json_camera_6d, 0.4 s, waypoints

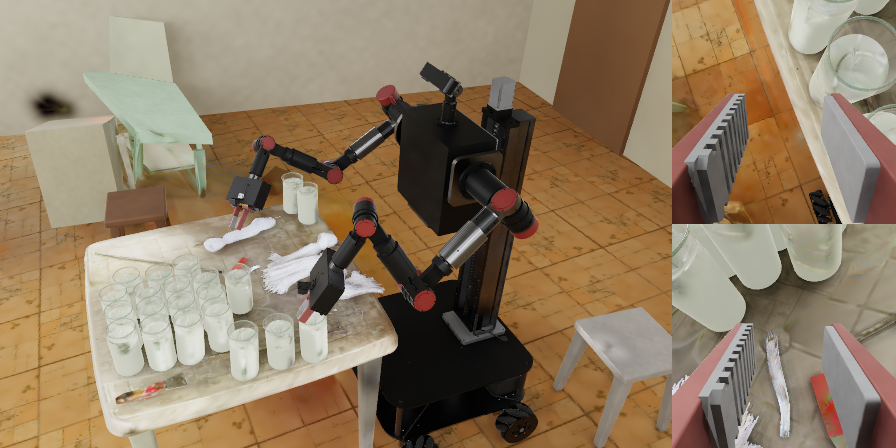R -325 4 1919, -33 93 -17, -75 -15 64, 28. L -79 219 1463, -50 73 47, -4 -56 83, 31. Camera 1265, 0 -83 -56
{"right": {"position": [-0.325, 0.004, 1.919], "rotation": [-0.568, -0.336, -0.751, -0.753, -0.155, 0.639], "gripper": 0.028}, "left": {"position": [-0.079, 0.219, 1.463], "rotation": [-0.868, -0.393, -0.304, -0.037, -0.559, 0.828], "gripper": 0.031}}

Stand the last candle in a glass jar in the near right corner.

{"right": {"position": [-0.328, 0.105, 1.782], "rotation": [-0.436, -0.432, -0.790, -0.686, -0.409, 0.602], "gripper": 0.028}, "left": {"position": [-0.079, 0.219, 1.463], "rotation": [-0.868, -0.393, -0.304, -0.037, -0.559, 0.828], "gripper": 0.032}}
